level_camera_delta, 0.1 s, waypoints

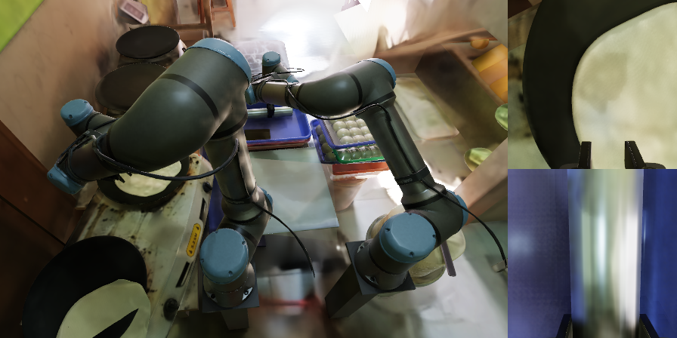R 74 952 1077, 0 99 10, -10 -10 99, 48. L -448 804 582, 2 100 7, 56 -7 82, 28. Camera 1013, 0 80 61, 100 0 0

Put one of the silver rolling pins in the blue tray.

R499503500500500500513 L500500500499500500501
